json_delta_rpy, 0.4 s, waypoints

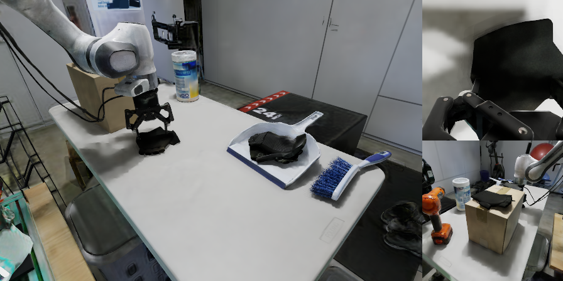R 472 37 29, -1 -3 -100, 92 -40 0, 88. Camera 165 -593 434, 57 62 -54, 73 -69 -3

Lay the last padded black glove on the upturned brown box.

{"arm": {"position": {"x": 2.8, "y": 1.8, "z": -20.0}, "rotation": {"roll": 1.3, "pitch": -0.3, "yaw": 0.9}}}
